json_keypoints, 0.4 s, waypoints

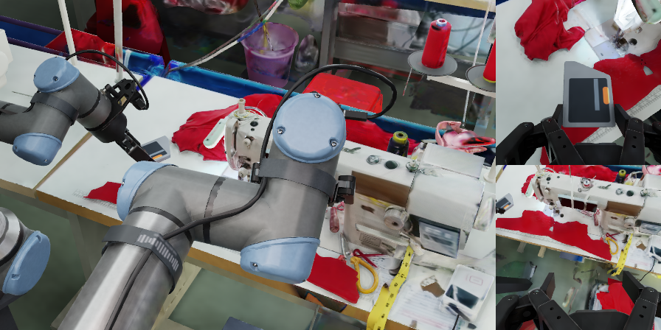R 387 -219 380, 41 34 -85, 59 -81 -4, 87. L 430 272 139, 49 -8 -87, -18 -98 0, 68. Camera -138 -634 1032, 53 53 -66, 71 -70 0
{"right": {"points": [337.6, -259.7, 481.4, 355.1, -175.4, 382.1, 418.4, -261.8, 377.8]}, "left": {"points": [371.5, 282.5, 243.4, 422.3, 228.8, 139.0, 437.9, 315.8, 139.3]}}

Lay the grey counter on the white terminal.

{"right": {"points": [372.2, -173.1, 438.8, 352.7, -86.4, 342.0, 447.5, -136.2, 337.6]}, "left": {"points": [368.9, 256.7, 278.0, 397.1, 196.5, 173.6, 434.1, 243.9, 173.6]}}
